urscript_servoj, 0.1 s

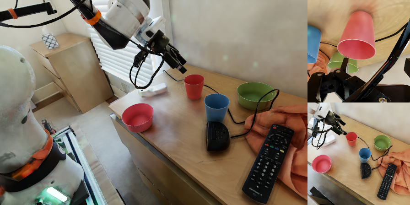R joints 48 15 -33 -135 -66 147 115, 551 56 119, 40 -51 -76, 68 72 -12, 88. Camera 136 -391 441, 38 70 -61, 79 -58 -18
servoj([0.8298, 0.2630, -0.5680, -2.3519, -1.1446, 2.5698, 2.0089])
rq_move(0)

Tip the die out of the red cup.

servoj([0.8215, 0.2895, -0.5719, -2.3378, -1.1461, 2.5891, 2.0116])
rq_move(75)
